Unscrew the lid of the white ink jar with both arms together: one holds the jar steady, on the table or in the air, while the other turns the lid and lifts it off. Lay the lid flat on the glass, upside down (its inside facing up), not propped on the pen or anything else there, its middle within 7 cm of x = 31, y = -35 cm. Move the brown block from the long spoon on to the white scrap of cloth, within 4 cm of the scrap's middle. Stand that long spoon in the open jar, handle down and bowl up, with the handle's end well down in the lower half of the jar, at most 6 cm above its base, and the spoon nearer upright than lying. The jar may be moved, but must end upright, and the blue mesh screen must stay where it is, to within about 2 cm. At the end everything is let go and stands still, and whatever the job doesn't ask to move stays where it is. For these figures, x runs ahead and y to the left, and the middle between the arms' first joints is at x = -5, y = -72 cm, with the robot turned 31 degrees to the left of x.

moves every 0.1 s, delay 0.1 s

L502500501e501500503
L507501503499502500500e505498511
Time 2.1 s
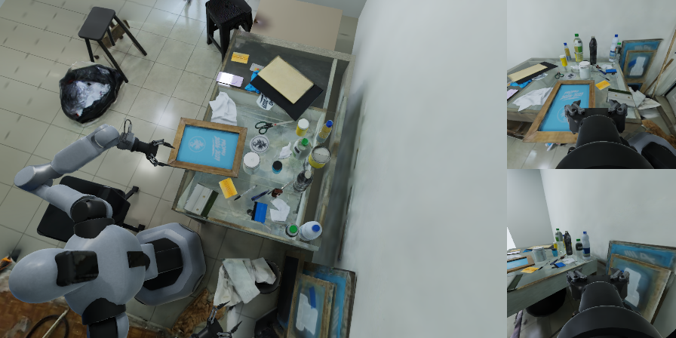C574 R491812190580525555557498418090e347826130 L408815359580559489487499401090e273783320

L514502505498503500500e510496522
L520503508497505500500e516494531
L527505511497506501500e522492540
L534507513497507501500e530489546
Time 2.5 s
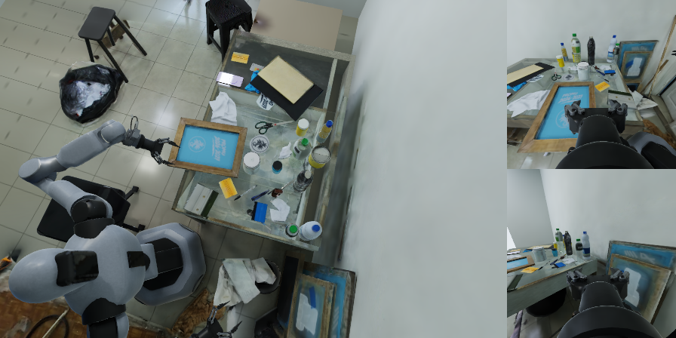C574 R491812190580525555557498418090e347826130 L416816361579559481480496402090e280780332

L541508513497507502500e537486550
L545510513497507503500e545484551
L550510512497508503500e552482550
L554511511498508504500e560479547
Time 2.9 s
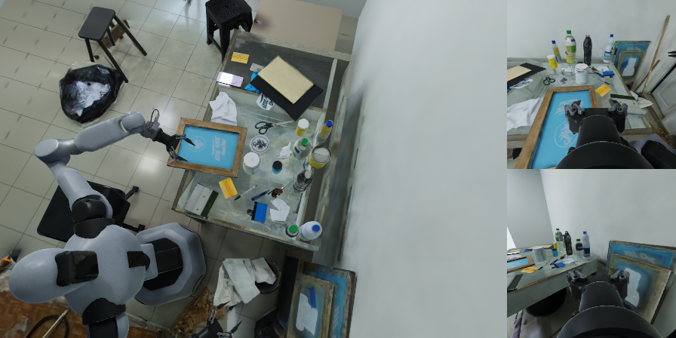C574 R491812190580525555557498418090e347826130 L432819365575560471470491405090e294775350

L558511509500508505500e566477543
L560510507501507505500e570476536
L561509505502506505500e572475528
L560509503504506505500e573475521
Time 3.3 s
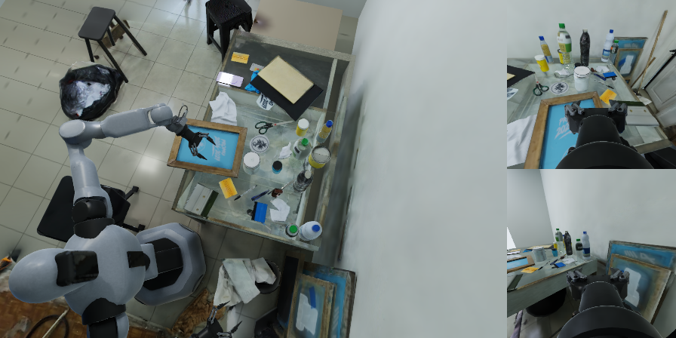C574 R491812190580525555557498418090e347826130 L459823367566565462459489410090e325764367

L560507500505506504500e572476513
L557503500506505503500e569475506
L554500498507505502500e563478500
L549498496507504502500e557481495
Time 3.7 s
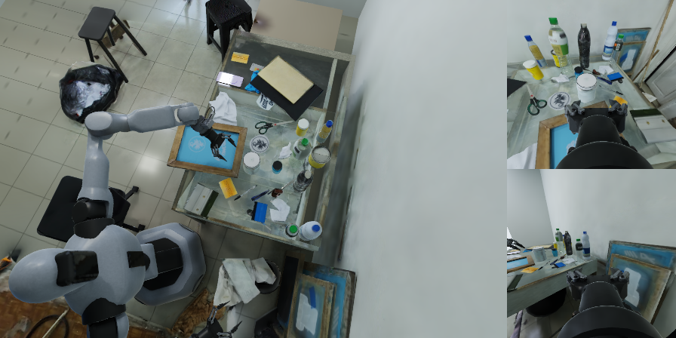C574 R491812190580525555557498418090e347826130 L483824365559571462451494413090e352755371

L543496494506503501500e548484493
L534497495505503501500e538488492
L525497497504502500500e528491493
L515498499e516495495
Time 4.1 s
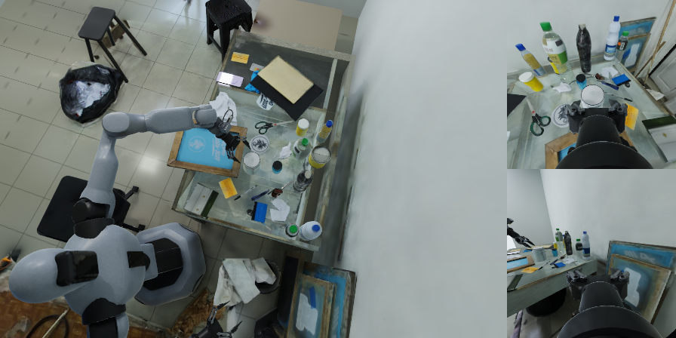C574 R491812190580525555557498418090e347826130 L498822362557574464447500415090e368750369

L505500501e506498498
L502500501
hold
hold
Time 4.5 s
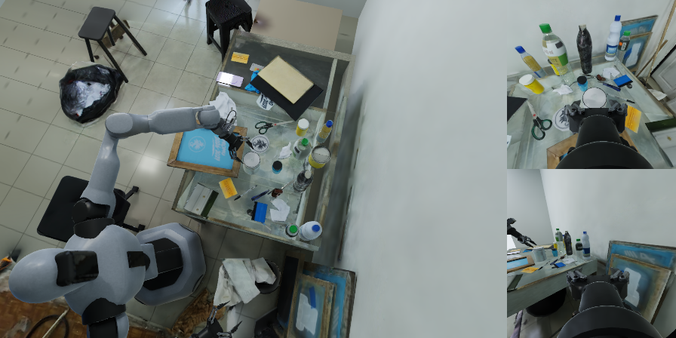C574 R491812190580525555557498418090e347826130 L499823362557574465447500415090e371749368

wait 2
L503504498
L506508496
L506511494
L506510495
L506508496
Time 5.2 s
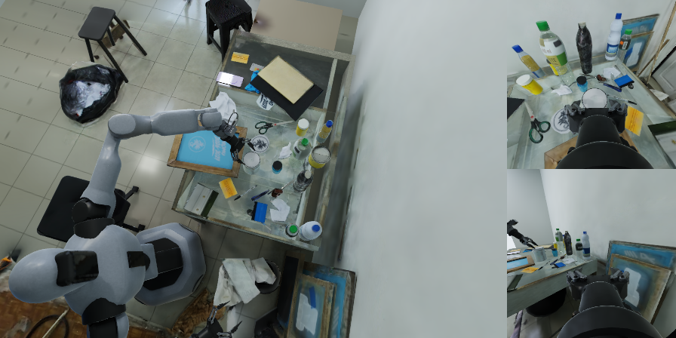C574 R491812190580525555557498418090e347826130 L502826361557574465447500415090e373749368

L506507496
L506507496
L505507496
L503505498
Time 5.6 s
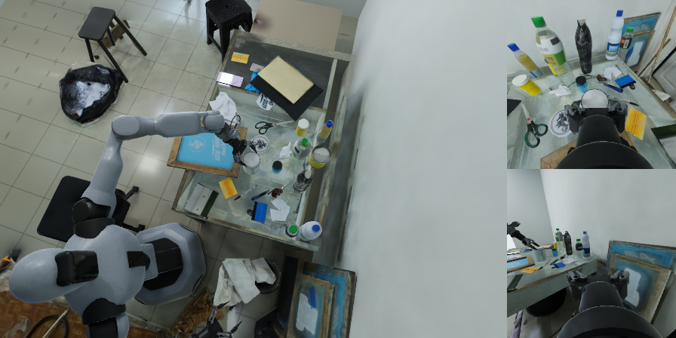C574 R491812190580525555557498418090e347826130 L504829359557574465447500415090e376750367

L501502499500500500460
L500500500500500500460
L500500500500500500460
L500500500500500500460
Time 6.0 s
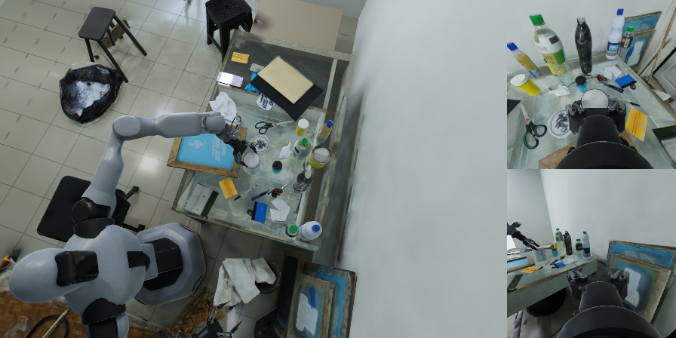C574 R491812190580525555557498418090e347826130 L504829359557574465447500415086e376751367

L500500500500500500460
L500498497
L501497494
L501497492
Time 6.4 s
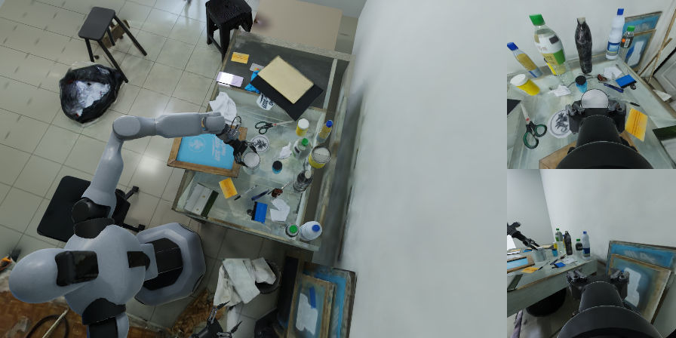C574 R491812190580525555557498418090e347826130 L504829359557575465448500415086e376750367

L501496492
L501496492
L501496493
L502496494
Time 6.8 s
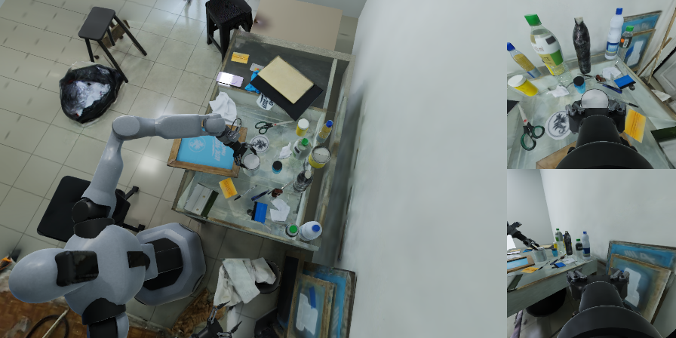C574 R491812190580525555557498418090e347826130 L504829356557575465447500415086e376750367

L502496494
L502496494
L502496494
L502497495
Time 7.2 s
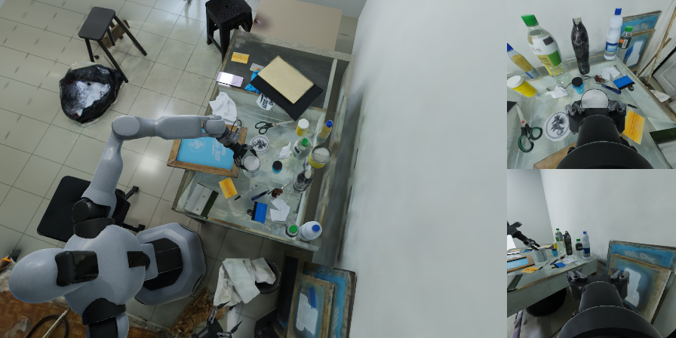C574 R491812190580525555557498418090e347826130 L505829355557575465447500415086e376750367

L502498495
L501498494
L501499494
L501500494e502495498
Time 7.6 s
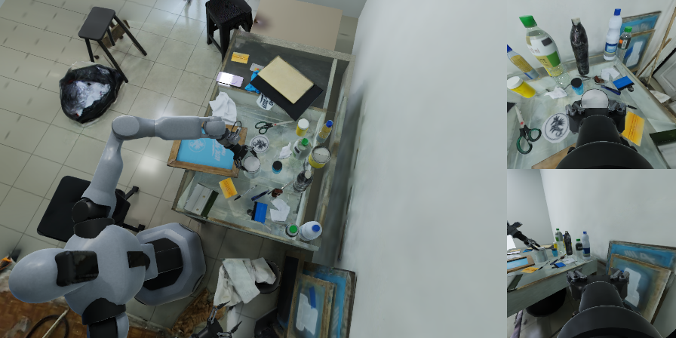C574 R491812190580525555557498418090e347826130 L505829353557575465448500415086e376750367

L501500494e503495498
L500500496
L500500497
L500500498
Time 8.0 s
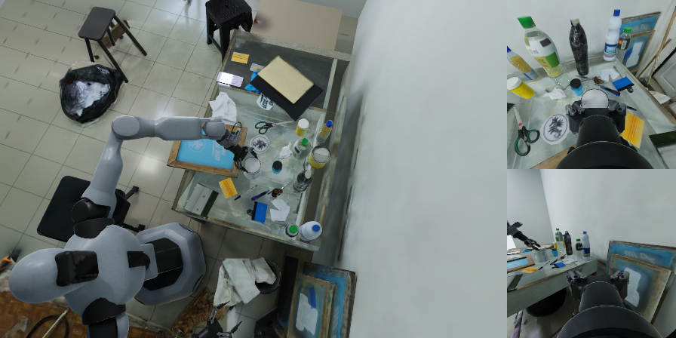C574 R491812190580525555557498418090e348826131 L505829352557574465447500415086e376749367

L500500498
L500500498
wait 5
R502501500e501502501
R507505502503500500500e505506504
R513511505506501501500e510512509
R520518509509501502500e515519514
R526522517511500503500e523523519
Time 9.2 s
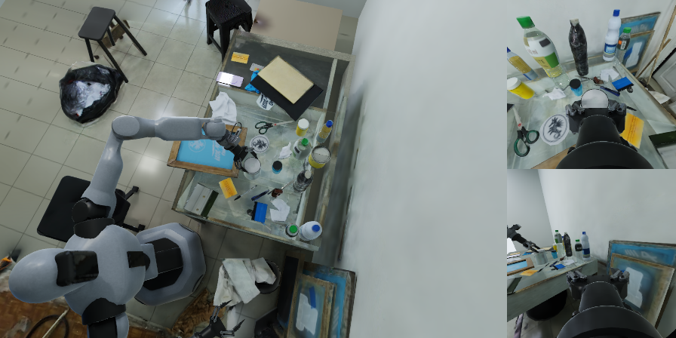C574 R495815192580522556557503418090e351829133 L505829352557574465447500415086e376749367

R531528526513499504500e529526523
R534530540514497503500e534528527
R536533555514495504500e540527531
R535533572513493504500e547526534
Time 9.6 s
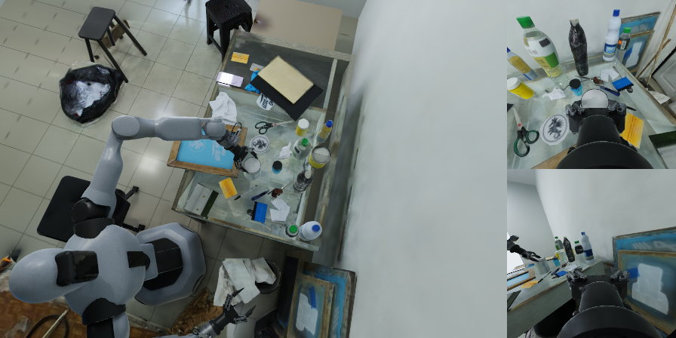C574 R509828208577514563559523422090e365840145 L505829352557574465447500415086e376749367

R532529590511491504500e551522537
R525524606509488503500e556518540
R518516618507486501500e559512541
R509512625503484501500e561505542
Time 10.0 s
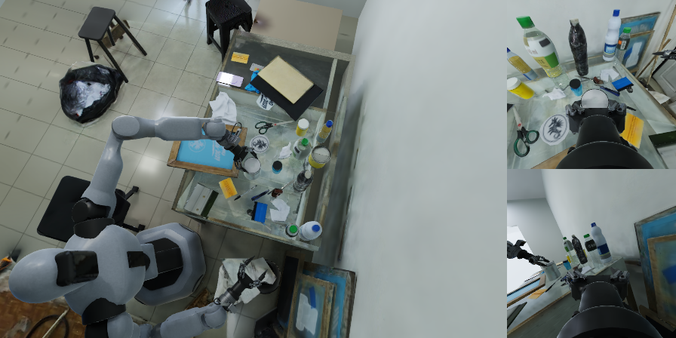C574 R519836243567508573567533434090e384847158 L505829352557574465447500415086e376749367

R499507628500483499500e562499543
R490502625498483496500e561492542
R482503619495483494500e558486541
R478503607492483492500e555481539
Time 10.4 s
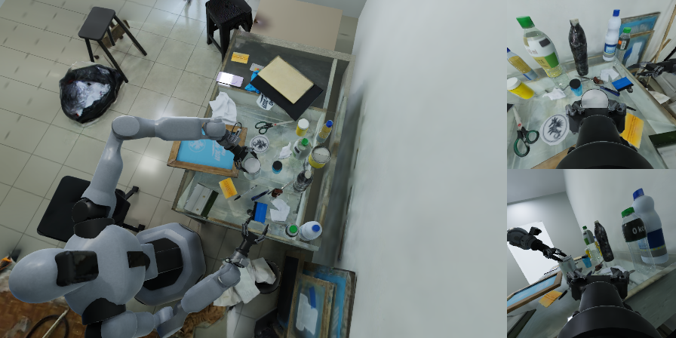C574 R517838295549506587582531452090e408846175 L505829352557574465447500415086e376749367

R477503593490485491500e550477536
R478505578490487490500e544475532
R480506564490489489500e537475529
R486508549491492490500e530477524
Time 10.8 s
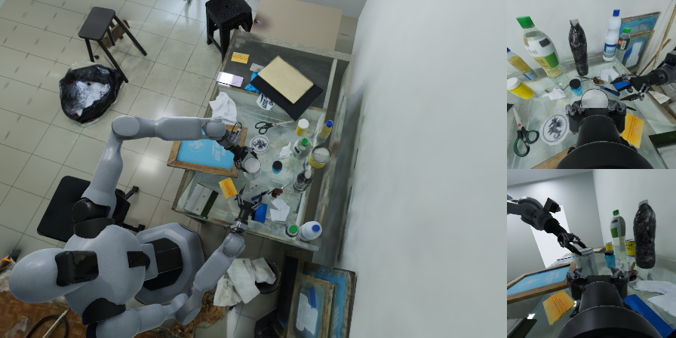C574 R508838332531513594593513467090e427838189 L505829352557574465447500415086e376749367

R491507536492494491500e524480519
R494506524494495493500e517484514
R497503513496497496500e510491508
R499503505e504496504
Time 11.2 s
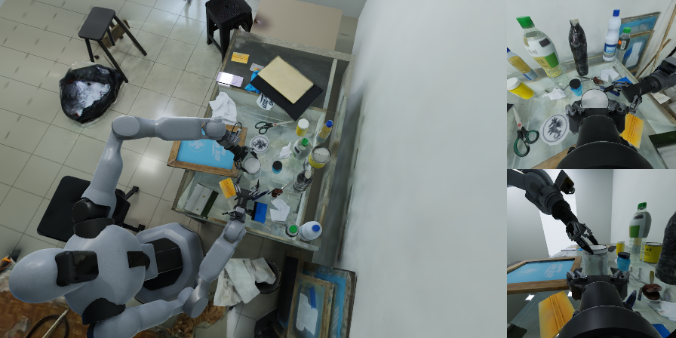C574 R504840345525518595597500474090e436831196 L505829352557574465447500415086e376749367

R500502502
hold
hold
hold
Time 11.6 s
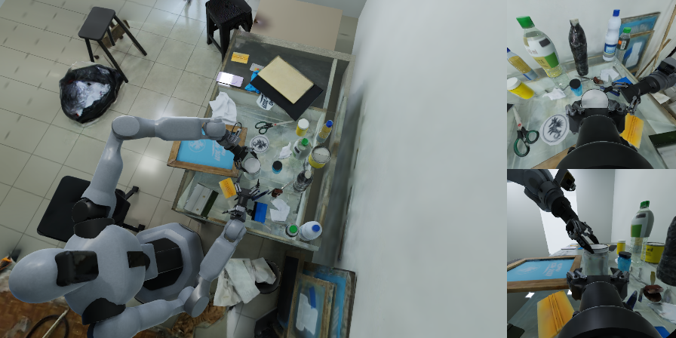C574 R504841346525520595597499475090e436830197 L505829352557574465447500415086e376749367

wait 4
R501501506
R503502510
R502502509
R503502507e511489501
R503501507e514487500
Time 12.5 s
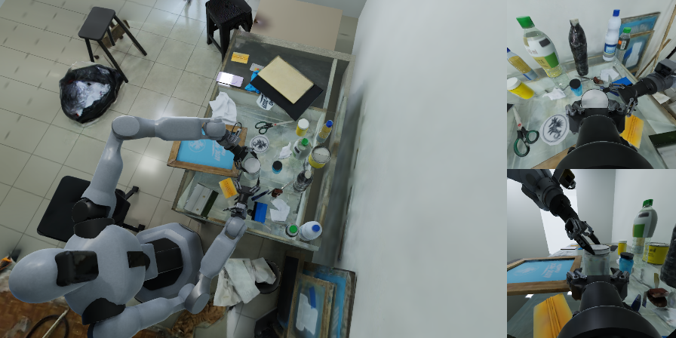C574 R504841350524519595597499475090e437828200 L505829352557574465447500415086e376749367

R504502505
R504502505
R504501506 L499500498
R503501506e509490503 L498501496
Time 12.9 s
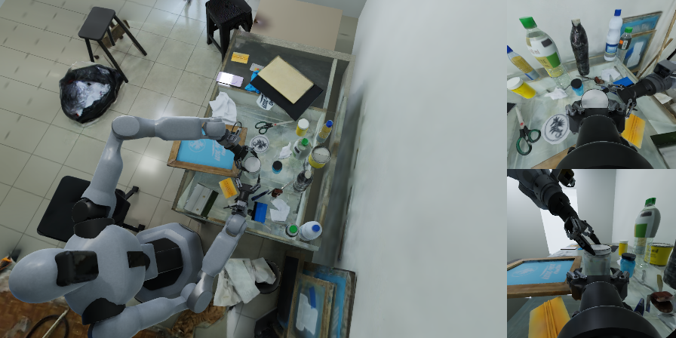C574 R505841353524520595597499476090e441824201 L506829353558574466448502414086e376749367

R503501504500501500460e509491500 L498501494
R502501500500500499460 L498501492
R499501500500500500460 L497501489498502501490
R499501500500500500460 L497501489498502501490
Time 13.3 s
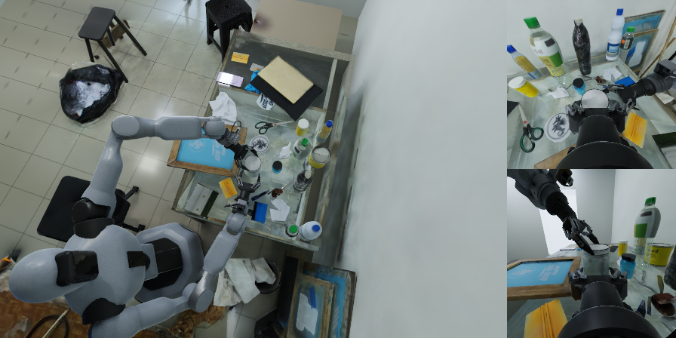C574 R506841353525519595597499475083e443822202 L506829355558574467449502414086e376749367

R499501500500500500460 L497501489498502501490
L497501489498502501490
L497501489498502501490
L498501489498502501490
L498501489498502501490
L497501489498502501490
L497501489498502501490
L497501489498502501490
L497501489498502501490
L498501490498494501490
L498501490498486501490
L498500490499484500490
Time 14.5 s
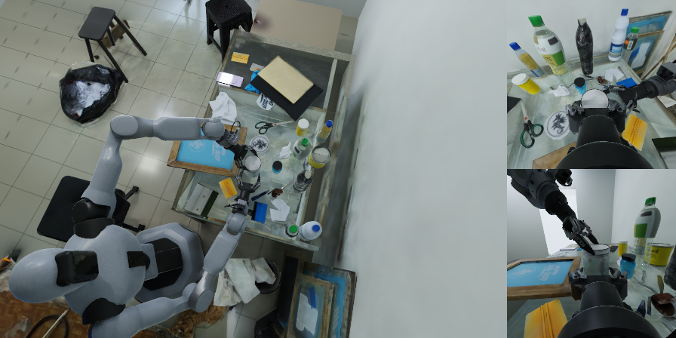C574 R506841353525519595597499475083e443822202 L506829355561574472457501410086e374749367

L498500489499484500490
L498500489498483501490
L498500489498483501490e497493499
L498500489499483500490e501490498
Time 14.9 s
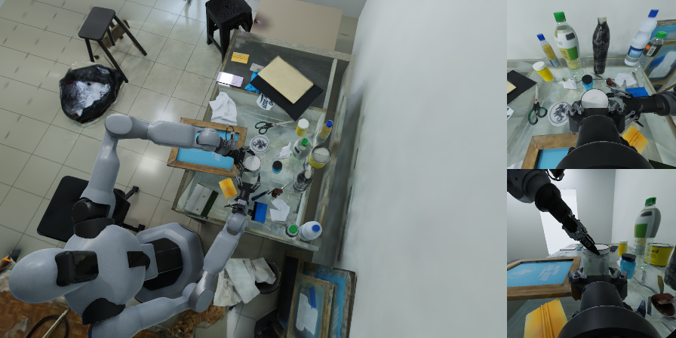C574 R506841353525519595597499475083e443822202 L506829356566574490484501401086e369750369

L498500489500484500490
L499500489499484500490
L500500489498484500490
L500500489498484500490e516491494
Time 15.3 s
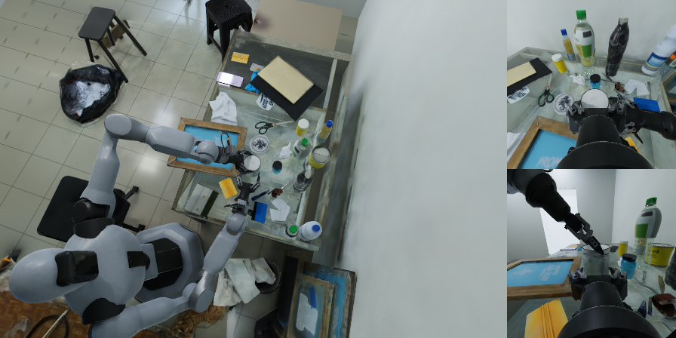C574 R505841354525519595597499475083e443822202 L506829356567574509512501401086e371748368

L500500489499483500490e519489492
L500500489500484501490
L500500489499484500490
L501500489499483500490
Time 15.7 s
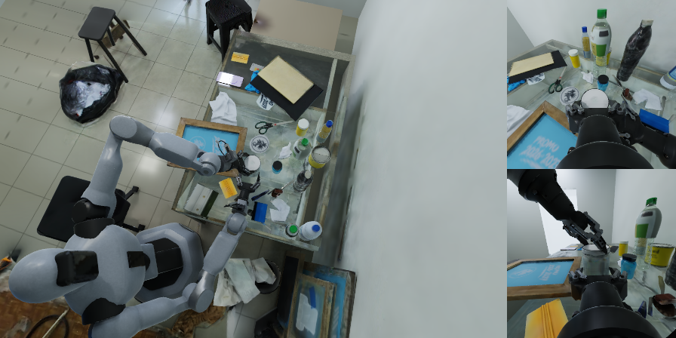C574 R505841354525519595597499475083e443822202 L506829357562574527540501408086e378745365

L501500489499483500490
R502501499 L501501490498484500490
R502501499 L501501491498484500490
R501502499 L502501491499483500490
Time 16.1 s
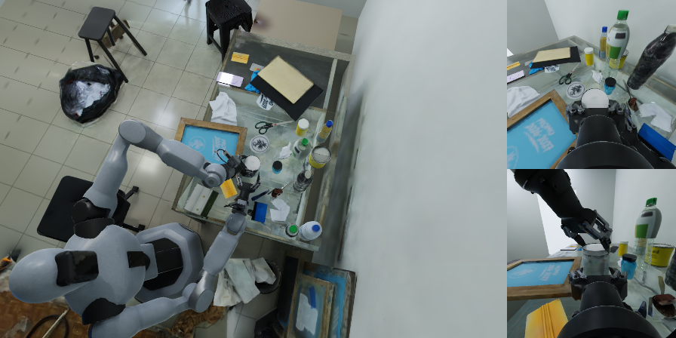C574 R505841354525519595597499475083e443822202 L505828357551574545566500425086e390745360

R501502499 L501502492499483501490
R501502499 L501503492499483501490
R501502500 L501503493499482500490
R501502500 L502501493499490500490
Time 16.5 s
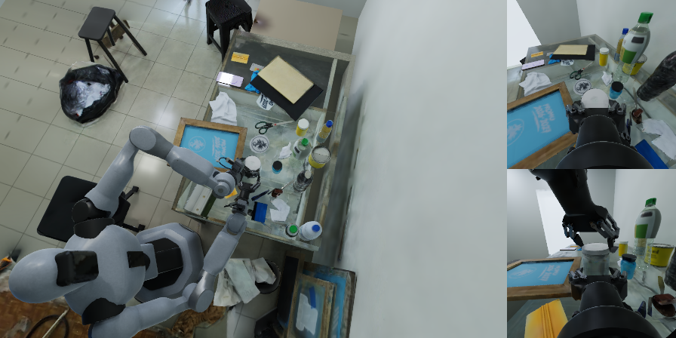C574 R505841354525519595597499475083e443822202 L505828357536573557584500446086e399745354

R501502500 L502499492
R499502500 L501498493
R499502500 L501498493
R499502500 L501497494
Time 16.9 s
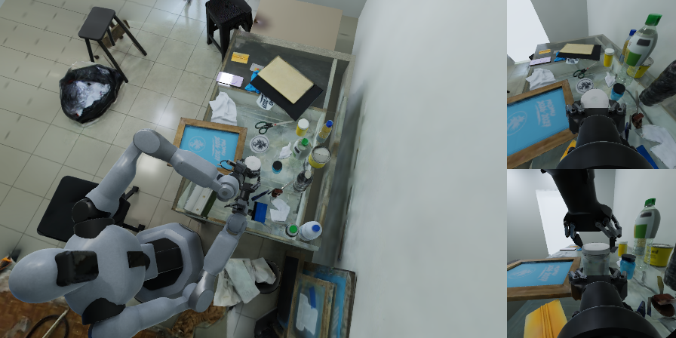C574 R506841353525519595597499475083e443822202 L505827357535574558586500449086e402745352

R499502500 L501497494e499503501
R499502500 L501496494e499503501
R499502500 L501497494
R499502500 L501498494
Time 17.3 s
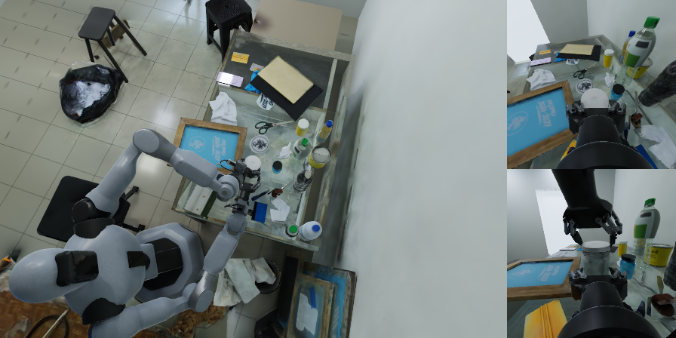C574 R506841353525519595597499475083e443822202 L505826356535574558586500448086e402745353

R499502500 L501497495
R499502500 L500497497
L500495501
L499494501
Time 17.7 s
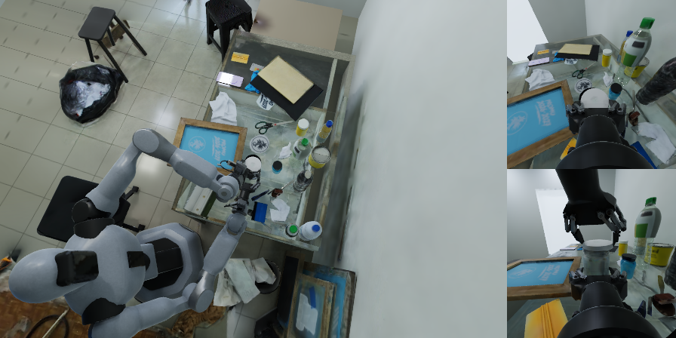C574 R505841354525519595597499475081e443822202 L506825354536574557585500447086e402745353

L499495502
L499497502
L499499503
L499500503
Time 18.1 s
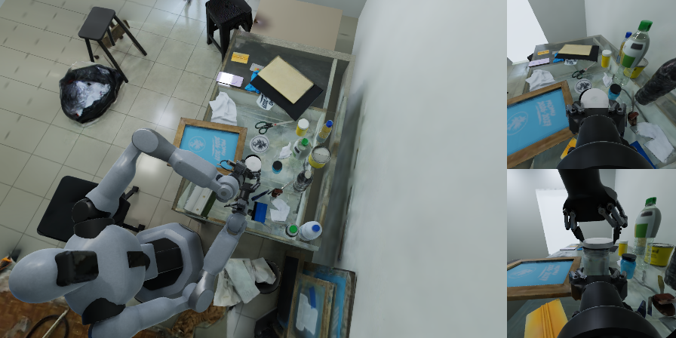C574 R505841354525519595597499475081e443822202 L505823354536574557585500447086e402744353

L499500502
L499500502
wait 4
R500500500500500500514 L500496500
R500500499500500500509 L500493500
R500497497500500500508 L501489500
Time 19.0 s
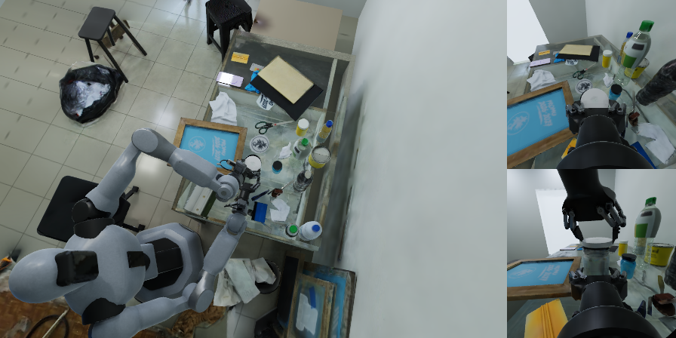C574 R505842353525519595597499475084e443822201 L505823355535574557585500447086e401744353

R500494496e509492491 L500488500
R499482487497500501495e514489480 L496473508500506500490
R498472478494500500495 L492459516500511500490
R497461476495501500490 L490450521500512499490
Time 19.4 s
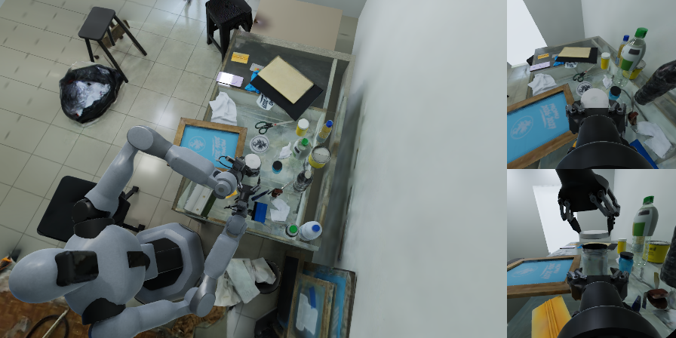C574 R505840349525524594597500474087e446820196 L504815357538575555582501443086e396741355

R495461477496500500493 L491451518500513499490
R495462477496500500489e517479474 L491452518500513499490
R498463475495501501492e519474474 L490452519500513499490
R496465475493500500489 L490451519499513499490
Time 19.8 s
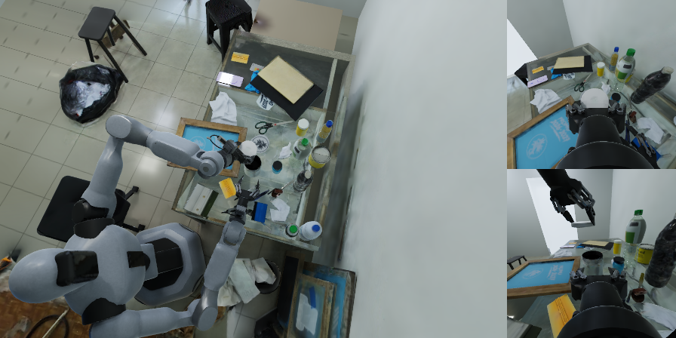C574 R505827338526532591596501473075e451815186 L500796365547575547569501428086e380737362

R495465476494500500493 L490451519499513498490
R498475487 L495469512500507498490
R499487497e507488494 L499489505e494494499
R499498501e505491496 L501501498e500494498
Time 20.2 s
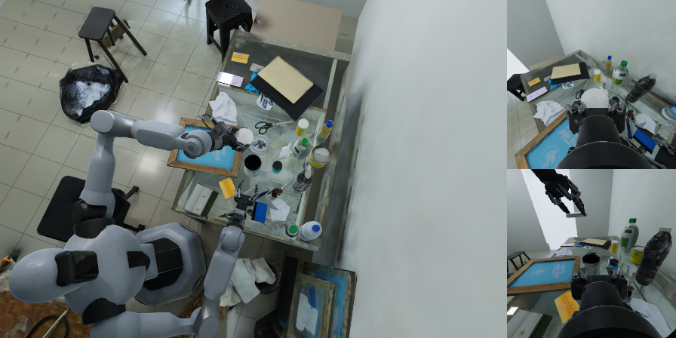C574 R503817331526538589596500472067e455809180 L496781371554574539559500419086e369736365

R501498500
hold
L501499498
hold
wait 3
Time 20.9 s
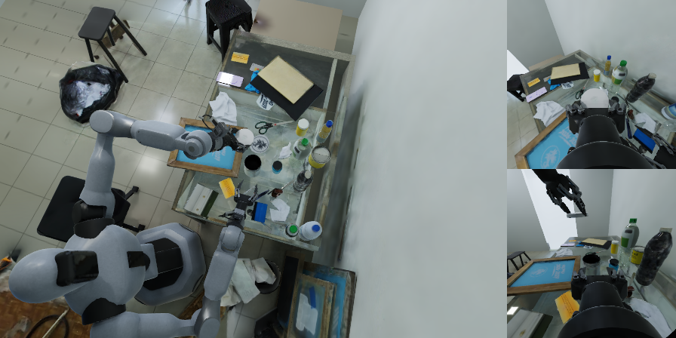C574 R504817331526538589596499472067e456807179 L496781371554574539559500419086e369735365

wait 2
R503505501e501498501
R511518503499499502500e503495504
R523536504498499504500e505491508
R536548501498500505500e507488512
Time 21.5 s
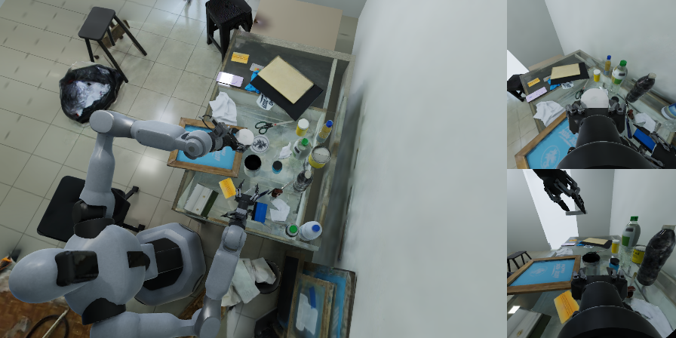C574 R506821332524538589597501474067e457805180 L496781371554574539559500419086e369735365

R546554494497501504500e508485514
R556553485497502501500e508483514
R559545478497503499500e507483514
R556536472496503497500e506485513
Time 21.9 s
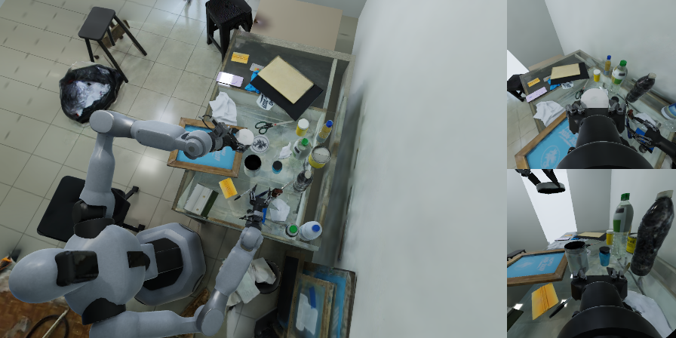C574 R523840330522540589597504474067e460800185 L496781371554574539559500419086e369735365

R547524474497502496500e505488510
R530513482498502497500e503492507
R513506492e501497503
R502501500
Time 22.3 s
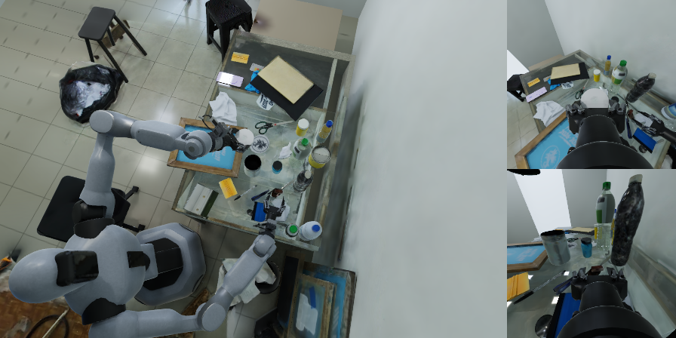C574 R539848322526542587596499471067e461795188 L496781371554574539559500419086e369735365

hold
hold
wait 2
R503507506
R507515511
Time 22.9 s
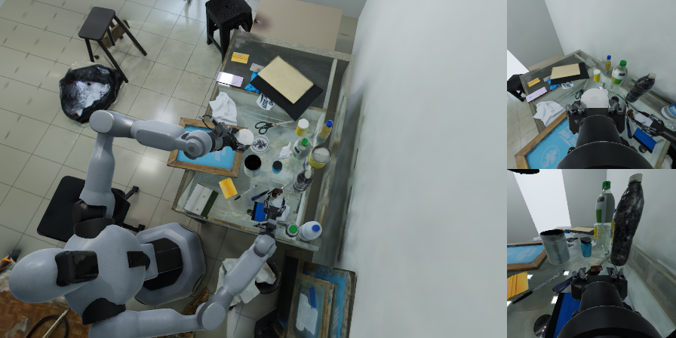C574 R539848322526542587596499472067e461795190 L496781371554574539559500419086e369735365

R507517513
R507518511
R505510505499500501460
R502506500499500501460
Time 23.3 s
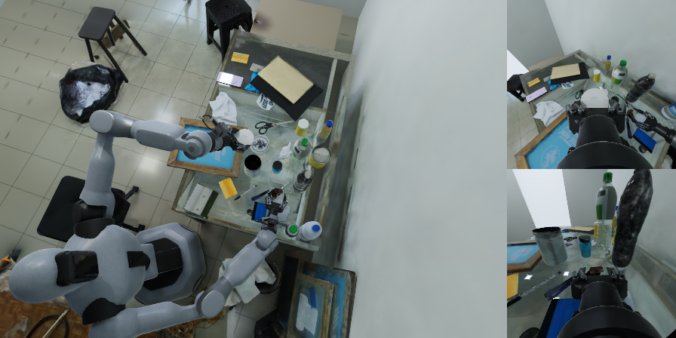C574 R541853328526542587596499472061e460796199 L496781371554574539559500419086e369735365

R503503496499501500460
R501502498500501500460
R499502499500500500460
R499502499500500500460
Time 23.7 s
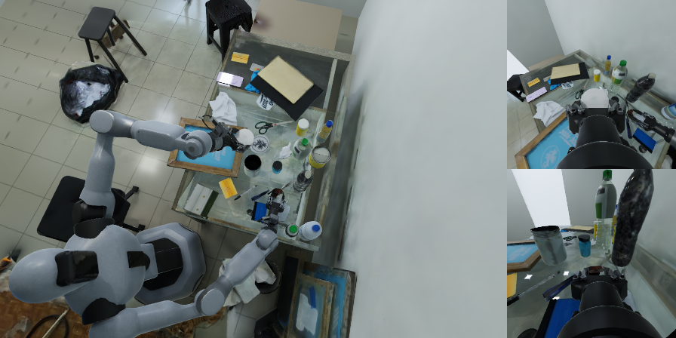C574 R542853328526542587596499472046e459796200 L496781371554574539559500419086e369735365

R500493498500501500490
R500484497500502500490
R501477494500509500490
R502476491501515500490
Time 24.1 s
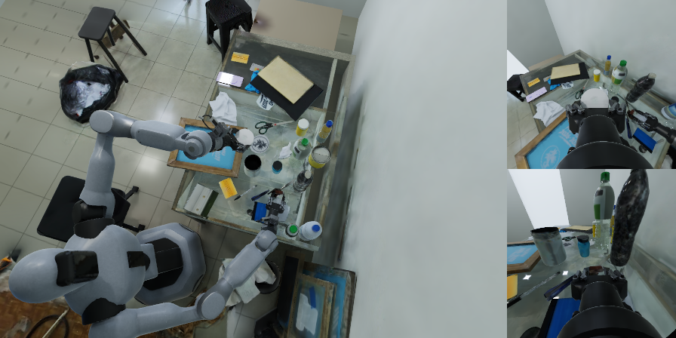C574 R543851325530543585594499467046e460796196 L496781371554574539559500419086e369735365

R494479492501515500490
R493482493501516500490
R494479493502516500490
R495480491501516501490
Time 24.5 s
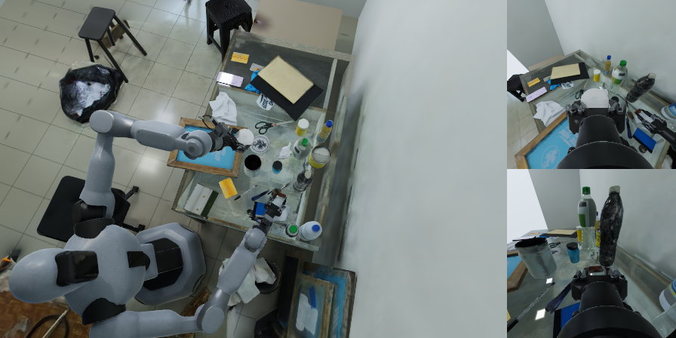C574 R545843319552543574583498444046e460798186 L496781371554574539559500419086e369735365

R496488495501509501490
R495494502
Re502496498
Re502495499
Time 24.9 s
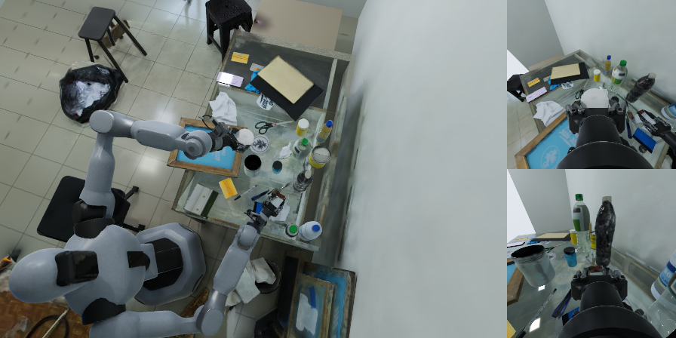C574 R544840317559543569576500435046e459801184 L496781371554574539559500419086e369735365

R501498500
hold
hold
hold
R501507493500503500490e496508498
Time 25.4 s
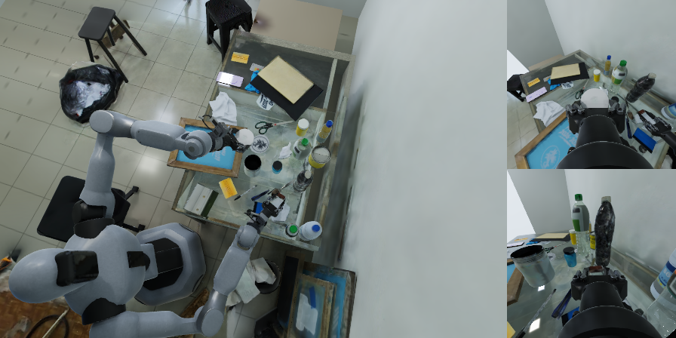C574 R544839317559542569576499435046e458802183 L496781371554574539559500419086e369735365

R504525476500511500490e485529493
R505541459500517501490e475546489
R501538462500515502490e476539490
R499518482501507501490e488518495
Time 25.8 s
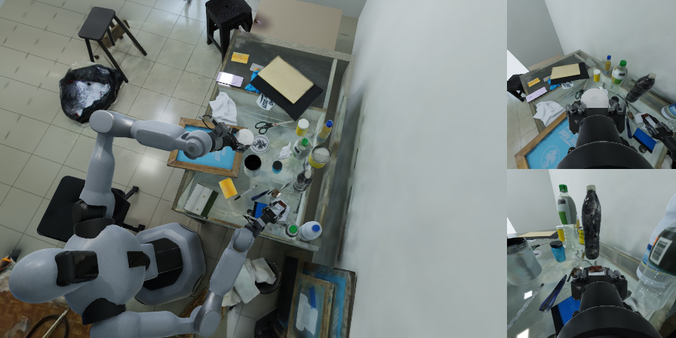C574 R547851303571543555562498421046e453811181 L496781371554574539559500419086e369735365

R499501498
hold
hold
hold
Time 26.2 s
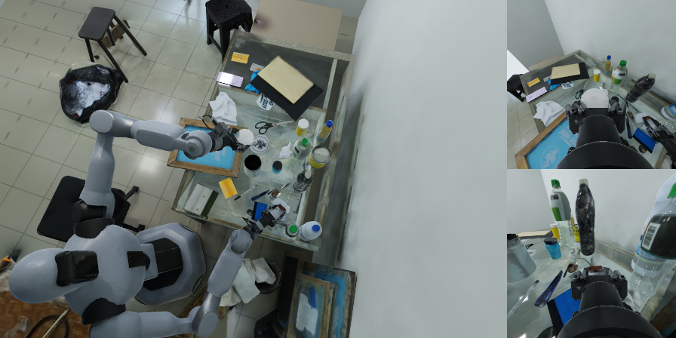C574 R547851303572542555561499421046e451814180 L496781371554574539559500419086e369735365

R500506500
R500512500
R499515499
R498513501
R499506502499500500517
